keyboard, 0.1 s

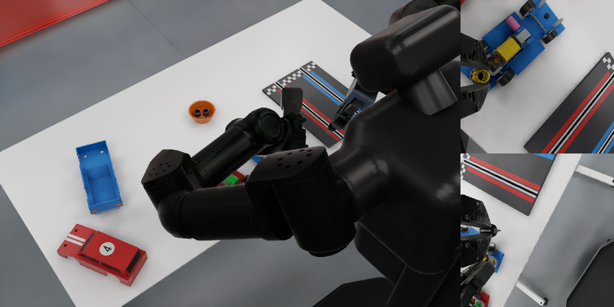R 249 1028 913, -31 94 13, -39 0 -92, 7. L 126 1129 884, 1 89 46, 100 2 -6, 19. Camera 1170, -1 78 62, 100 1 0

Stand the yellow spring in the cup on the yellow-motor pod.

R> x7 L> r1 x13
